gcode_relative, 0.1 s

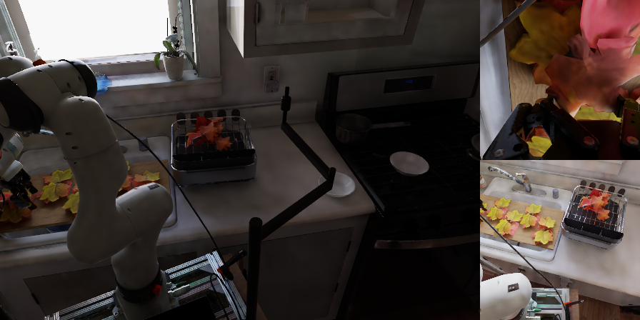R 476 252 63, 7 -26 -96, 99 -10 10, 71. Camera -635 10 936, 71 -35 -61, -44 -90 1

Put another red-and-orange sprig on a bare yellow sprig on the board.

G91 G1 X-0.3 Y-0.1 Z0.1 A0.1 B-0.1 C-0.1 S71.4
